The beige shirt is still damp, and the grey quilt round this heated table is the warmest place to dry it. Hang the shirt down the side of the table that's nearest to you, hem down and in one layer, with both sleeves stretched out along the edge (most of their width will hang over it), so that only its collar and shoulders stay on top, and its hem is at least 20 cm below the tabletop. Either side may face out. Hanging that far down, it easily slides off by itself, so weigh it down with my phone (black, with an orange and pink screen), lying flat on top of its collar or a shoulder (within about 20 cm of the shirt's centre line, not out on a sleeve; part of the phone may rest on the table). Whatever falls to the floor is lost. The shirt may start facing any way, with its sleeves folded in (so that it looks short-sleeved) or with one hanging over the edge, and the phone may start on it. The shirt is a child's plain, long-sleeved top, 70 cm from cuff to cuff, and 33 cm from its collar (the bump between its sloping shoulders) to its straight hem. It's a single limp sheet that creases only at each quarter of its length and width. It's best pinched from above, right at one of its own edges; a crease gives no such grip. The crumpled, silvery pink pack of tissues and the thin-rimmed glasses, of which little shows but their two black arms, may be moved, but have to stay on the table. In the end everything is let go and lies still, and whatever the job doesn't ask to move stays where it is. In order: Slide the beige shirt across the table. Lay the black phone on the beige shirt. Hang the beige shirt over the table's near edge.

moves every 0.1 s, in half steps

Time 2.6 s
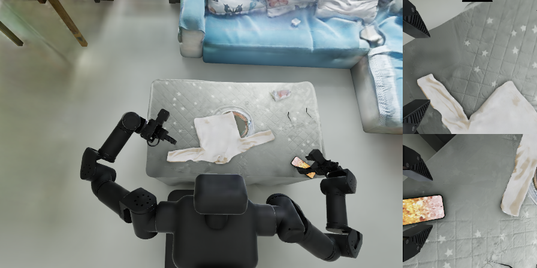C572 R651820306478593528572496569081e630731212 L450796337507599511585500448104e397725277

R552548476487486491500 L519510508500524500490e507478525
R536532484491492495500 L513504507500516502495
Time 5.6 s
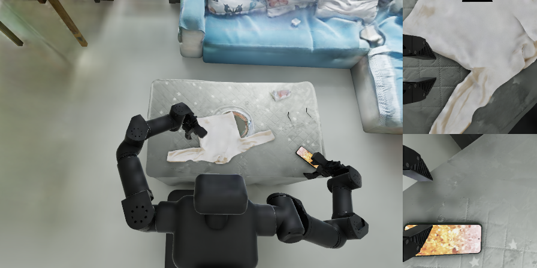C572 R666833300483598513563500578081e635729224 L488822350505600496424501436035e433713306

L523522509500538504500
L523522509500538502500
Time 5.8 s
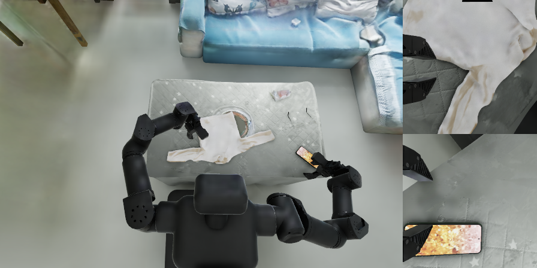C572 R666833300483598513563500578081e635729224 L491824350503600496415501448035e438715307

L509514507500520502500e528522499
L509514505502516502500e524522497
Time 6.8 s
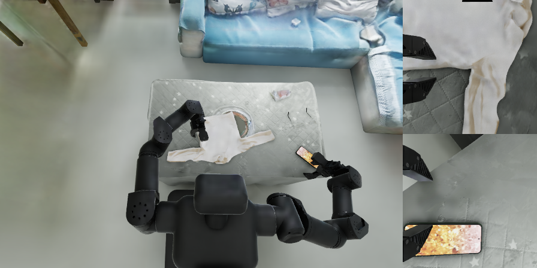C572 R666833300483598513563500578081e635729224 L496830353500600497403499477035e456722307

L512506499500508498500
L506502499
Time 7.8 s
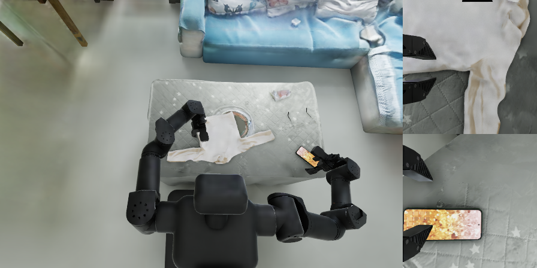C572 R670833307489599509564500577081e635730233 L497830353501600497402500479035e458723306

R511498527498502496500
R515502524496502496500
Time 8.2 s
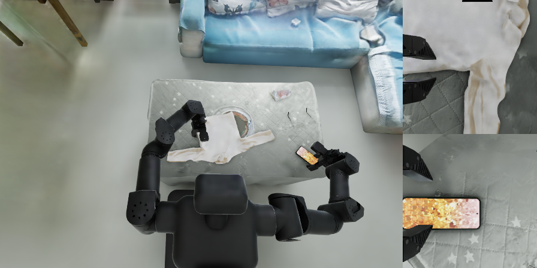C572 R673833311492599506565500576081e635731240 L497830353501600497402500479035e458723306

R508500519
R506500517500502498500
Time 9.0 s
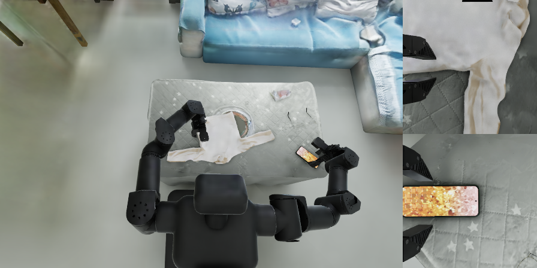C572 R676833316494600505566500575081e633732246 L497830353501600497402500479035e458723306

R496502500
R496504498
R496504498
R496502498
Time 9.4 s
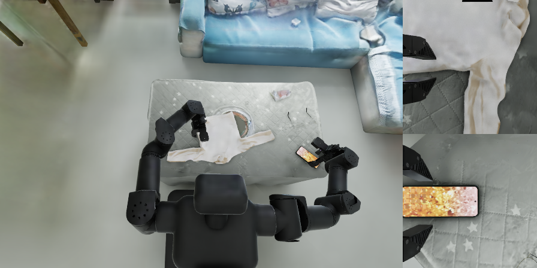C572 R676833316494600505566500575081e633732246 L497830353501600497402500479035e458723306

R498502498
hold
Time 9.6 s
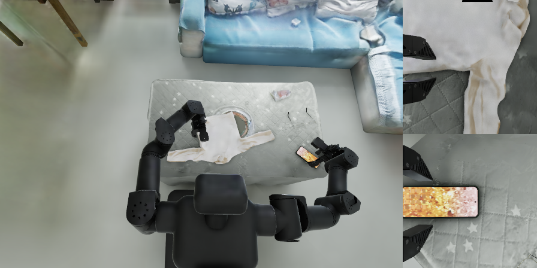C572 R676833316494600505566500575081e633732246 L497830353501600497402500479035e458723306

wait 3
R500506500 L500502500
R500512500 L500504500
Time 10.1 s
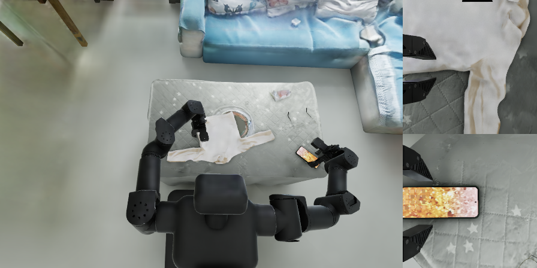C572 R676834316494600505566500575081e633732246 L497830353501600497402500479035e458723306

R500512500 L500506500
R500512500 L500506500
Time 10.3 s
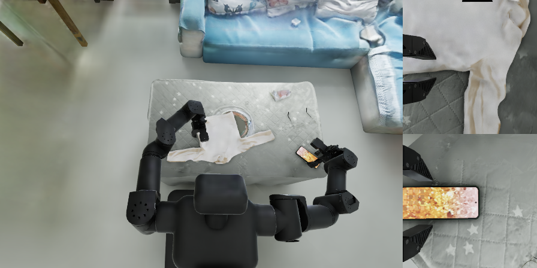C572 R676835315494600505566500575081e632733247 L497831353501600497402500479035e459723306

R500512500 L500506500
R500514500 L502504500
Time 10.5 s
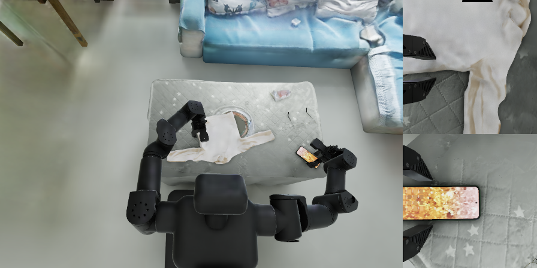C572 R676837315494600505566500575081e632733248 L498831353501600497402500479035e460724305

R500512502 L502508500
R500512502 L500512500
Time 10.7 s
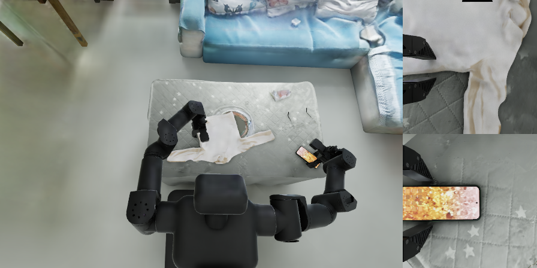C572 R676838315494600505566500575081e631734249 L498832353501600497402500479035e461725305

R500512502 L498514500
R500514502 L498514500
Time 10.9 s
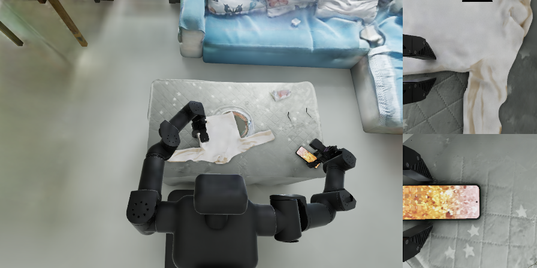C572 R676838316494600505566500575081e631734249 L498834353501600497402500479035e463726304

R500500500 L500500500
R500500500 L500500500
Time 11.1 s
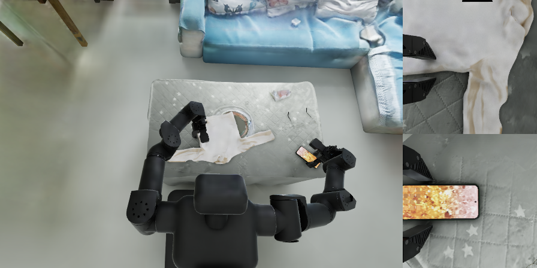C572 R676838316494600505566500575081e631734250 L498834352501600497402500479035e464726304

R504500500
hold
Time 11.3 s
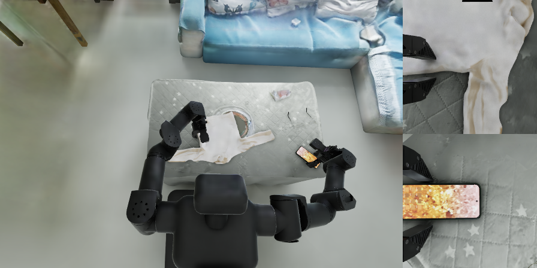C572 R676838316494600505566500575081e631734250 L498834353501600497402500479035e464726304

R500494502 L500504500
R500488500 L500508500
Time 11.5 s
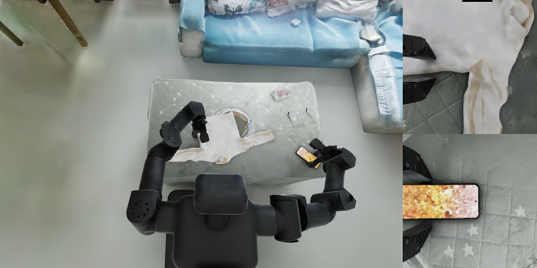C572 R676838316494600505566500575081e631734250 L498834353501600497402500479035e465726304

R502490500 L500508500
R504494498500500500460 L500504500500500500465
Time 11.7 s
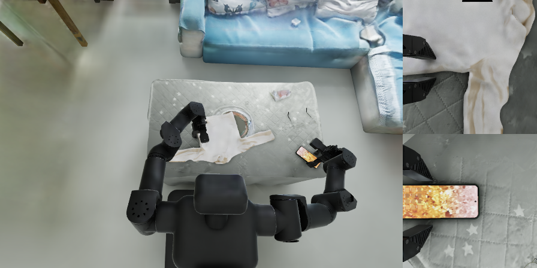C572 R676837316494600505566500575077e631734249 L498835353501600497402500479030e465727304

R502498498500500500460 L500502500498500500465
R504498500500500500460 L496504498498500500475
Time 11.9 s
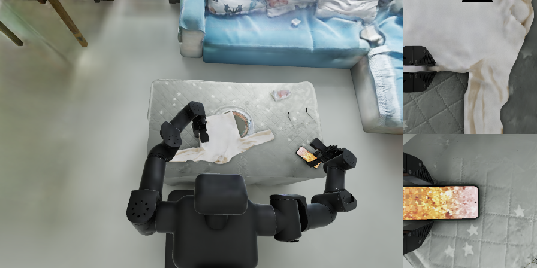C572 R676837316493600505566500575067e632734249 L498834353501600497402500480010e465727304

R504498500500500500460 L500506498498498498491
R502498500500500500460 L500504498498500500492
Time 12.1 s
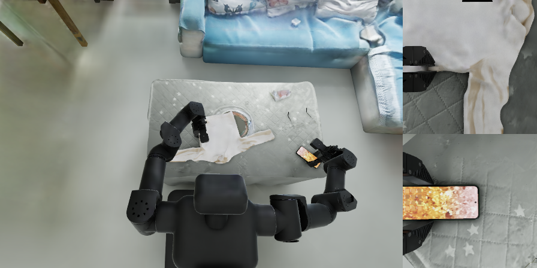C572 R676837316493600505566500575067e631733249 L498835353501600497402501480009e465727303

R502498502500500500460 L500504498498500500492
hold
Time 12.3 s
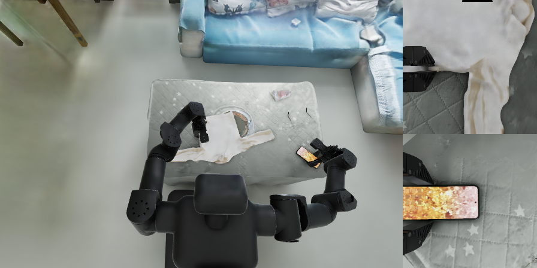C572 R676837316493600505566501575067e631733249 L498835353501600497402501480009e465727303

hold
hold
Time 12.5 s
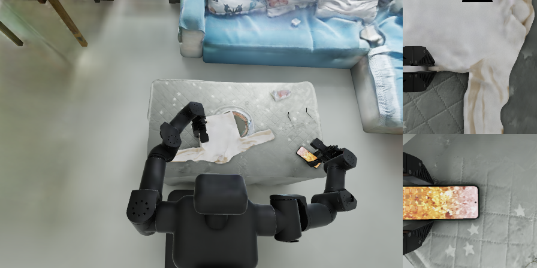C572 R676837316493600505566501575067e632733249 L498835353501600497402501480009e465727303

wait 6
R483474496 L500502496
R467450494500496500490 L500502496
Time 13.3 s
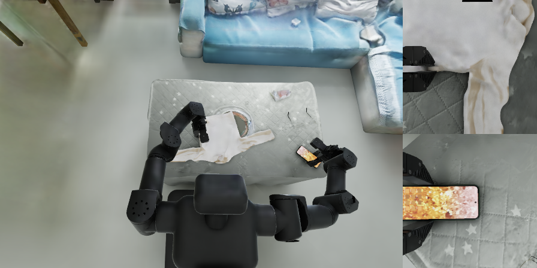C572 R674833316493600505566500575067e633732245 L498835353501600497402501479009e465727303

R467446492500492500490 L500502498
R452472485500490502490 L473498497500490500492
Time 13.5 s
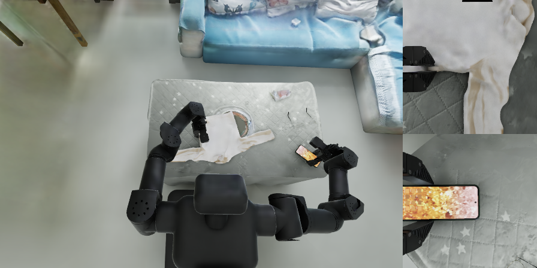C572 R670828316493600506564500577067e635730240 L498835353502600497402501478009e462727303

R436490483500490502490 L449494498500480500492
R425498480500488502490 L435490497500476500492
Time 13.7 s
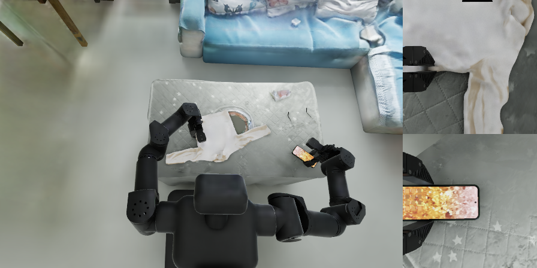C572 R663827314492600506561500579067e636729236 L491834353501600497405501470009e451726305

R450500485500492502490 L466492498500486500492
R458502487500494504490 L461494496500482500492
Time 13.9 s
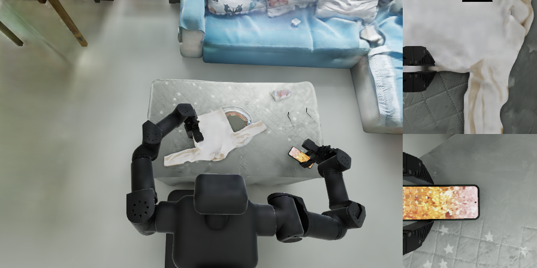C572 R659827313491599505558501581067e636728233 L487834352502600497407500464009e444726304

R454500489500494502490 L443496498500472500492
R457500491 L444498500500476500492
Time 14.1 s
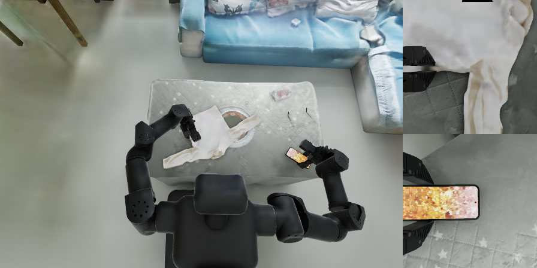C572 R654827313491599505557501582067e636728231 L481834352502600497411500455009e437726303

R453500489500494502490 L451498495500476500492
R444500488500492502490 L443498492500468500492
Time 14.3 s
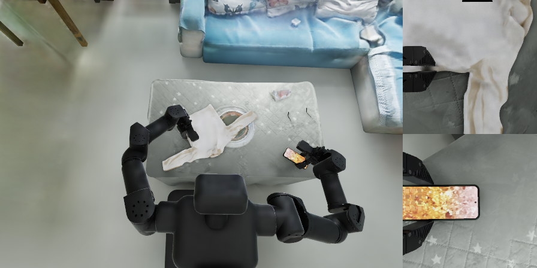C572 R649826312490599505555501584067e636728229 L476834351502600498415501447009e432726301

R461502490500494502490 L455498497500478500492e451510477
R461500490500494502490 L463498494500478500492e457512477
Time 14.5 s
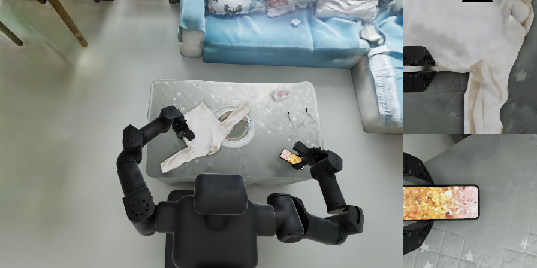C572 R645826311489599505553502585067e636729227 L471834351502600498420500440009e426726299

R449498490502492502490 L461498490500466498492
R434498487502490504490 L445498490500460500492
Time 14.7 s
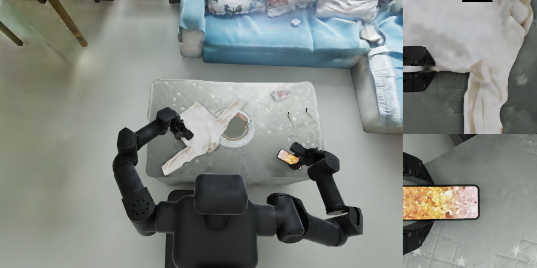C572 R640826310488599505550501587067e635729225 L466834350503600498429501430009e421727296

R436500485500492504490 L453498489500462500492
R436500487500492502490 L466498488500464500492
